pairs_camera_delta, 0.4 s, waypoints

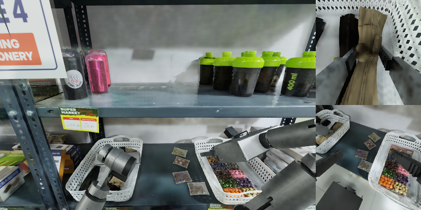R 192 153 463, -32 40 86, 90 -15 41, 92. L -156 277 663, -2 45 89, 100 -3 4, 35. Base. Camera 516, -1 -94 -33

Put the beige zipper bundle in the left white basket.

R: position x=+0 y=+0 z=+0 | L: position x=-1 y=+3 z=+2 rotation rx=-0.6 ry=-0.1 rz=+0.0 grip=-35 | base forward=+0 left=+0 turn_left=+0.0
